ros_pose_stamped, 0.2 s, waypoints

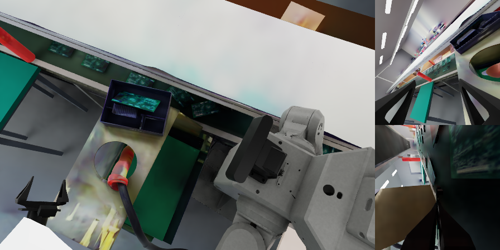R 318 -374 48, 88 34 -32, -30 -13 -95, 3. L 642 381 577, 46 -88 -13, -66 -24 -71, 89. Camera 244 141 1275, 13 -23 -96, -86 -51 0
right_pose: {position: {x: 0.3175, y: -0.3736, z: 0.0479}, orientation: {x: -0.673, y: 0.457, z: -0.331, w: 0.478}}
right_gripper: {position: 0.0025}
left_pose: {position: {x: 0.6421, y: 0.3810, z: 0.5773}, orientation: {x: 0.441, y: -0.608, z: 0.654, w: 0.092}}
left_gripper: {position: 0.0893}

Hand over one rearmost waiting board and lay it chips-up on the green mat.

right_pose: {position: {x: 0.3119, y: -0.3739, z: 0.0555}, orientation: {x: -0.661, y: 0.441, z: -0.358, w: 0.490}}
right_gripper: {position: 0.0000}
left_pose: {position: {x: 0.6421, y: 0.3809, z: 0.5774}, orientation: {x: 0.441, y: -0.608, z: 0.654, w: 0.092}}
left_gripper: {position: 0.0900}
